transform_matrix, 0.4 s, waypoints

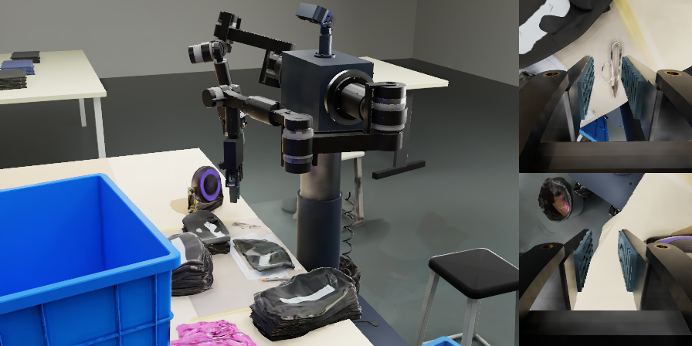R 224 -219 237, -23 -9 -97, 83 50 -24, 23. L 302 -26 113, -1 0 -100, -54 -84 1, 25. Camera 851 1742 872, -32 -88 -34, -94 34 0
right matrix: -0.504 0.833 -0.227 0.224 0.863 0.497 -0.092 -0.219 0.036 -0.242 -0.970 0.237; gripper: 0.023
left matrix: 0.840 -0.543 -0.009 0.302 -0.543 -0.840 -0.002 -0.026 -0.006 0.006 -1.000 0.113; gripper: 0.025

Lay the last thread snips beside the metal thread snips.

right matrix: -0.505 0.833 -0.225 0.224 0.862 0.498 -0.092 -0.219 0.035 -0.241 -0.970 0.237; gripper: 0.026
left matrix: 0.825 -0.565 0.003 0.291 -0.565 -0.825 0.008 -0.038 -0.002 -0.008 -1.000 0.114; gripper: 0.026
